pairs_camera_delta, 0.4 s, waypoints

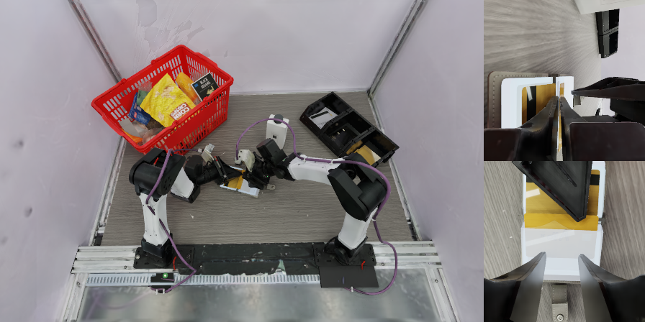R 39 72 1021, -63 23 75, 25 -85 47, 40. L -16 46 1047, 81 -30 49, 36 -40 -84, 1. Camera 952, -3 -50 -86

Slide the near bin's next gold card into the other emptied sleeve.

R: position x=+4 y=+5 z=+1 rotation rx=-1.3 ry=+2.2 rz=-0.7 grip=+1 | L: position x=+11 y=+1 z=-4 rotation rx=+0.8 ry=-0.4 rz=+0.5 grip=-1
